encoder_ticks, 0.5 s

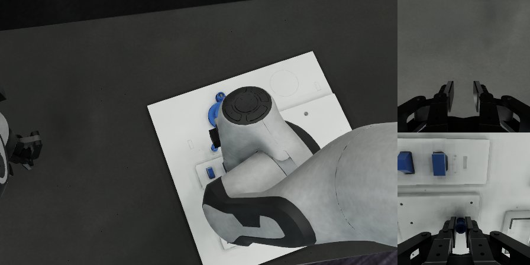R joints 10 8 12 -153 -4 148 -29, 336 -111 45, -19 -8 -98, 17 -98 5, 12. L joints 14 -10 -9 -148 -2 139 -48, 430 290 181, 0 0 -100, 18 -98 0, 26. Camera 157 26 1007, 31 -6 -95, -18 -98 0
2160,2138,2181,309,2008,3737,1713,12,2211,1936,1944,361,2022,3624,1500,26

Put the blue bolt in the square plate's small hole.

2159,2095,2180,200,2008,3925,1712,0,2211,1936,1944,361,2022,3624,1500,26
